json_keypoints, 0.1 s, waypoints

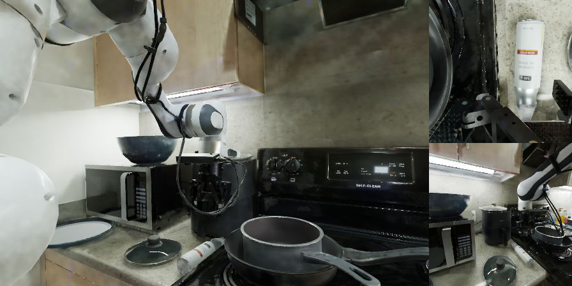R 572 81 105, -16 0 -99, 3 100 -1, 65. Camera -26 -313 318, 85 52 0, 52 -85 -3
{"arm": {"points": [590.9, 81.6, 223.0, 570.4, 38.6, 104.8, 573.4, 124.1, 104.2]}}

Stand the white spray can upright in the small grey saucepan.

{"arm": {"points": [602.8, 98.5, 188.4, 575.8, 52.8, 72.4, 581.0, 139.0, 69.5]}}
